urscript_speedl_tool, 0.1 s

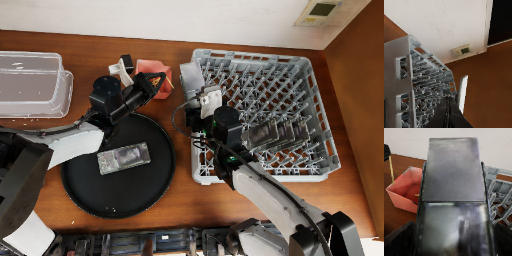R 107 578 340, -27 35 90, 95 -6 31, 73. L -6 551 394, 67 7 74, 30 -94 -18, 1. Camera 760, 14 91 39, 99 -15 0

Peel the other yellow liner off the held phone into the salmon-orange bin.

speedl(in_tool([-0.014, 0.003, -0.001, -0.03, -0.04, 0.01]), a=5) # right
rq_move(108) # right
speedl(in_tool([0.002, 0.007, -0.001, 0.00, 0.00, 0.00]), a=5) # left
rq_move(255) # left
